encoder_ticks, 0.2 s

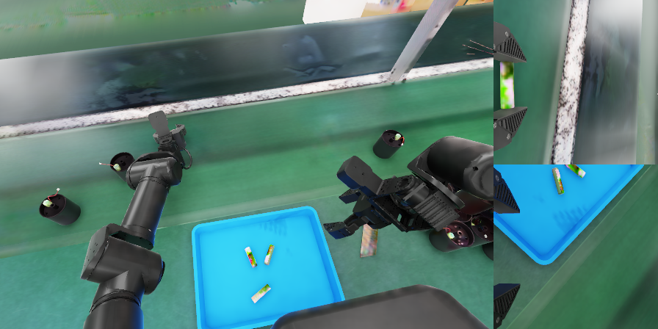R joints -49 -77 46 -138 -128 68 -46, 311 -196 151, 25 24 -94, 68 -73 0, 87. L joints -56 15 -45 -38 57 19 27, 772 247 30, 79 18 -58, 22 -98 -1, 58. Camera 142 73 784, 49 -10 -87, -19 -98 0
1487,1171,2577,476,594,2818,1527,87,1414,2217,1532,1619,2699,2260,2353,58

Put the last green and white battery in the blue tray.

1487,1171,2577,476,594,2818,1527,88,1421,2242,1539,1554,2714,2291,2381,17
